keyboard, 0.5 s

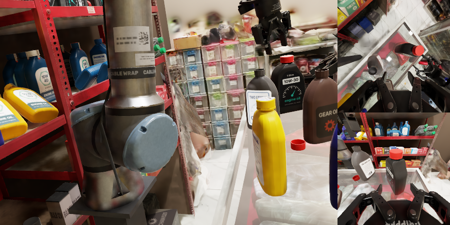R 482 254 1069, -82 50 28, 32 0 95, 87. L 332 125 982, 19 97 13, 88 -23 42, 67. Camera 380, -4 28 96, 99 16 0

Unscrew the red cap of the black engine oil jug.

R> x1 L> d17 f4 w25 k1 e8 j3 x1
